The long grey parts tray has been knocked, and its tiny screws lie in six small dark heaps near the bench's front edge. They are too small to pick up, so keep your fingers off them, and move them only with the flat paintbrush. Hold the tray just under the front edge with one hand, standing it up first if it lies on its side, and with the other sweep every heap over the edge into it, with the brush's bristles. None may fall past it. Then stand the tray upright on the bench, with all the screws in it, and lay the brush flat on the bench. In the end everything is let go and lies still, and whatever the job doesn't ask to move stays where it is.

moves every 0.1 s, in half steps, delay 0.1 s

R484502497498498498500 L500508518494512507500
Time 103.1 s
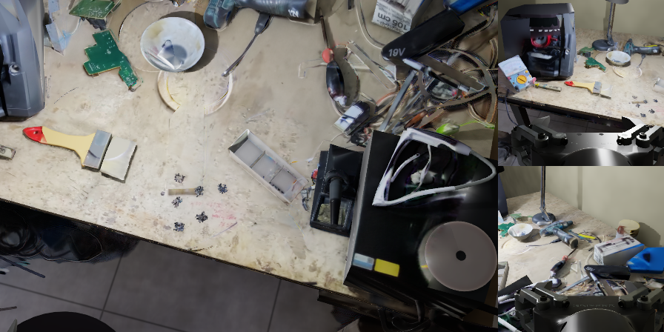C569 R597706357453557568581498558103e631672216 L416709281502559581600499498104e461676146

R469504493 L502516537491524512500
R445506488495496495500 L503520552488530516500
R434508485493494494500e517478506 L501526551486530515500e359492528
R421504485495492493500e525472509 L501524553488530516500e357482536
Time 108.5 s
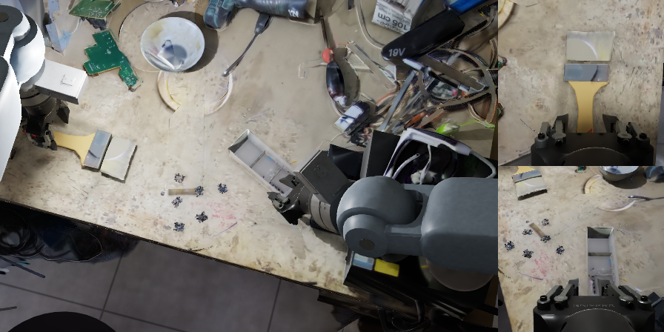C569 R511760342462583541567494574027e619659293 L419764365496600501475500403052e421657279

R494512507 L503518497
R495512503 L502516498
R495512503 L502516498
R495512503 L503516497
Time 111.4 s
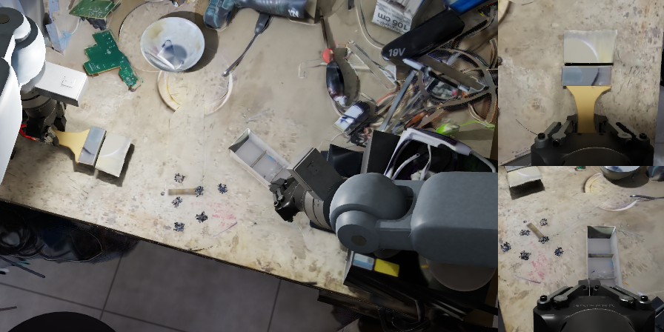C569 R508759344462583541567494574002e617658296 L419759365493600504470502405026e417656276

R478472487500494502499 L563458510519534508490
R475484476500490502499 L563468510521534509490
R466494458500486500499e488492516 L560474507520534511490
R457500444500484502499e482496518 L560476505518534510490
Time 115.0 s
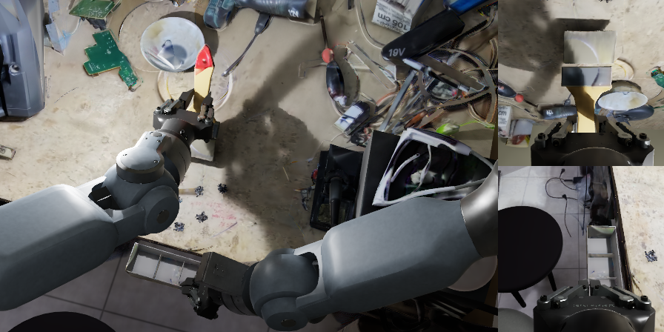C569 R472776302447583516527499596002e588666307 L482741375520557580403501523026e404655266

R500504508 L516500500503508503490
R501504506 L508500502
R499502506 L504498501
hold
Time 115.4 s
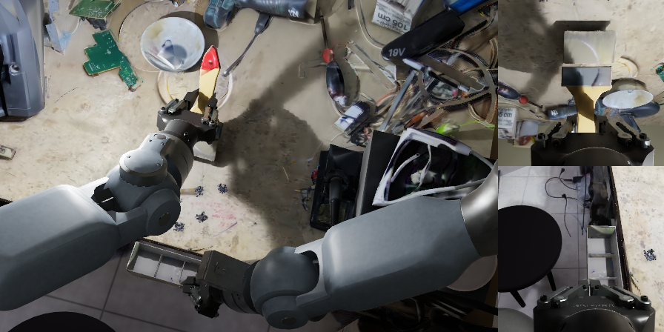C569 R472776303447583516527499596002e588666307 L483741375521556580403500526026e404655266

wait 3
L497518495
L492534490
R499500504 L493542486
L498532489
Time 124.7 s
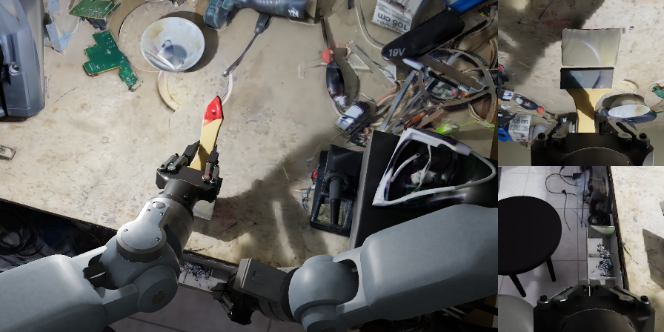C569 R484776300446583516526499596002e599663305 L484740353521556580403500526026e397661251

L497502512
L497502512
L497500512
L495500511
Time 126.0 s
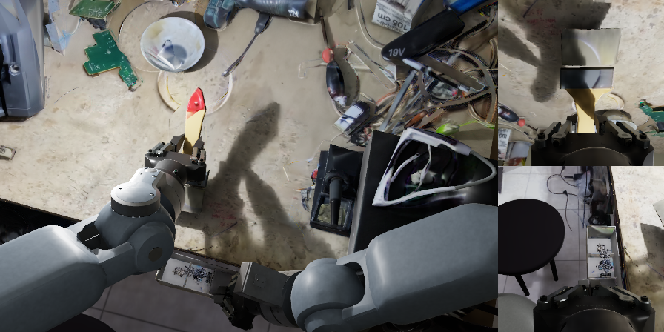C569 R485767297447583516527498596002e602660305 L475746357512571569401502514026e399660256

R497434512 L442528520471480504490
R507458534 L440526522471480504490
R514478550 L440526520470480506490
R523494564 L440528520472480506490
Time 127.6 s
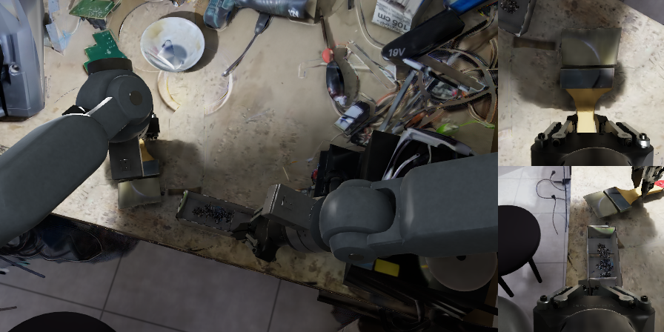C569 R493762321446583516527499596002e609648307 L452766364492596527401496484026e414657274

R500510502 L495510503
R500512502 L498510502
R500512502 L498514500
R500508500 L498510498
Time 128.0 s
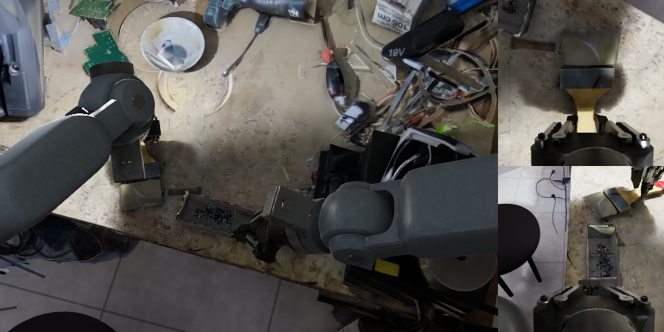C569 R493764321446583516527499596002e609649307 L452768364492596527401496484026e414655275

L498506498e501492504
L498504498e499492504
hold
hold
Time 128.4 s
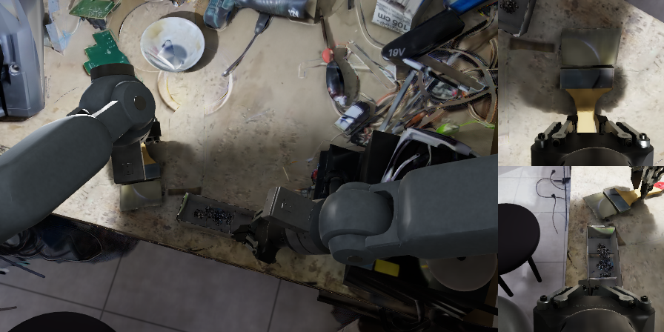C569 R493764321446583516527498596002e608649307 L451768364492596527401496484026e415655276

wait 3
R500502500500500500515 L498502498500500500521
R500502500500500500515 L498502498500500500521
R500502500500500500512 L500500500500500500518
L500498502500498500506
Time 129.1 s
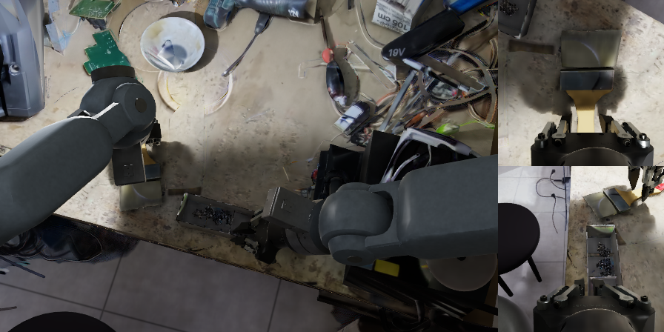C569 R493764321446583516527499596015e608650307 L451769364491596527401496484045e415655276

hold
L500498502
hold
R511474496 L501472496
R522450495 L505448489
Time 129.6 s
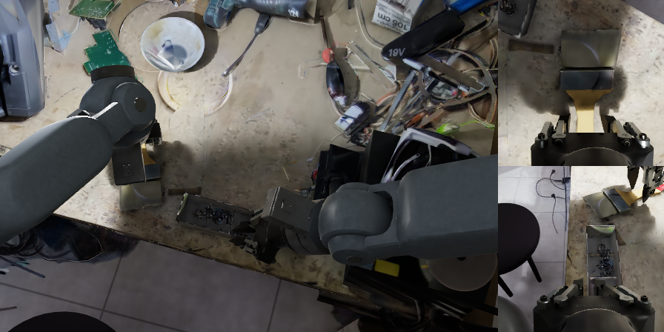C569 R495762321447583516527498596015e611646306 L451766363491596526402495483046e412653275

R526418493500500500518 L506416489502502500513
R523400489500498500518 L509402486502502500513
R514402493502498502530 L511410488502502498520
R508416493500500502521 L512424490500502498514
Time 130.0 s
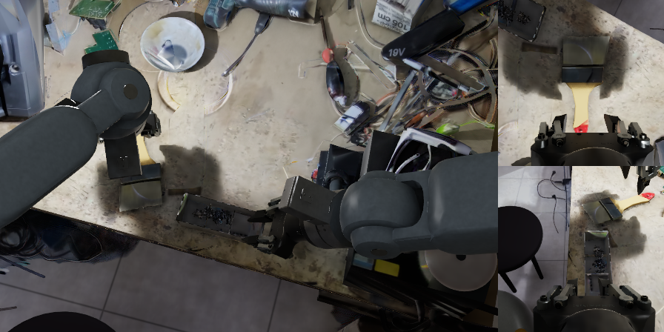C569 R500747320447583516526498596037e618640304 L452750361491596528402495483061e408648274

R502454492500500502513 L506462493500502500509e487470501
R497480497 L502484500e495482503
R500496498 L498502498
hold
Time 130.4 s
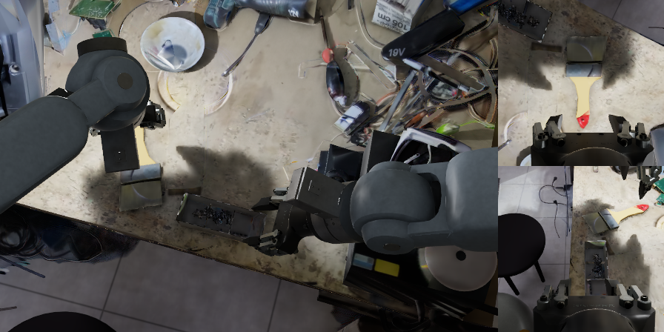C569 R500741319446583516526498596049e621636302 L453745360491596528401495484070e405644273

hold
hold
hold
hold
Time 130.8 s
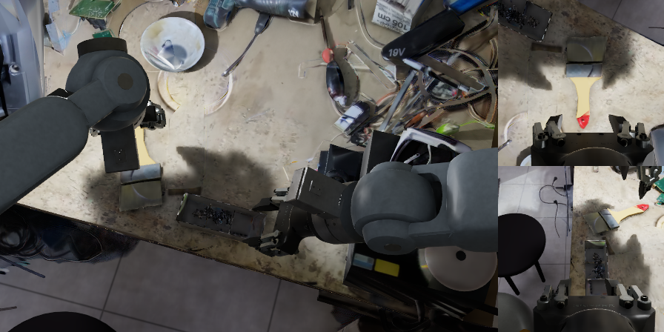C569 R500741319446583516526498596049e621636302 L453745360491596528401495484070e405644273

hold
hold
hold
hold
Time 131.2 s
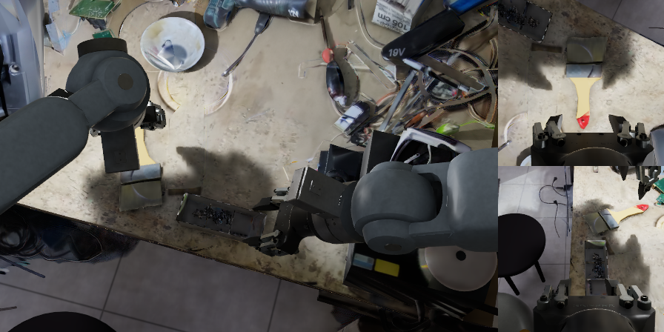C569 R500741319446583516526498596049e621636302 L453745360491596528401495484070e405644273

hold
hold
hold
hold
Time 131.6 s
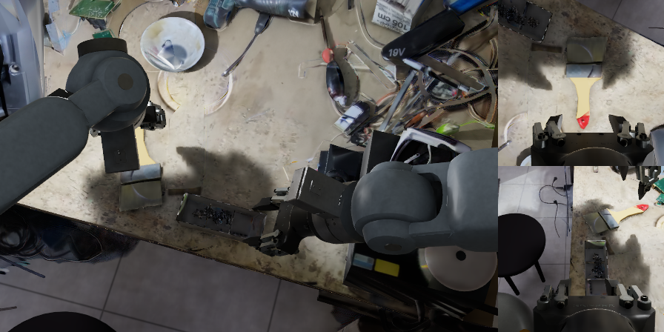C569 R500741319446583516526498596049e621636302 L453745360491596528401495484070e405644273

done
